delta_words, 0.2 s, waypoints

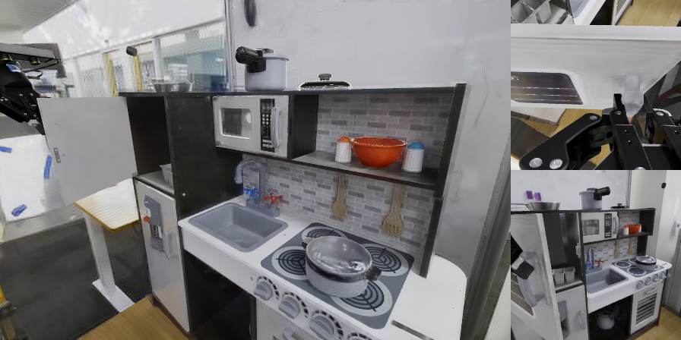R -532 75 642, 56 82 -11, -22 2 -98, 18. Camera 360, 0 29 96, 100 1 0

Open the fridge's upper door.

R left 67 up 1 away 37 tipnear 1 cw 18 tipleft 1 close 18
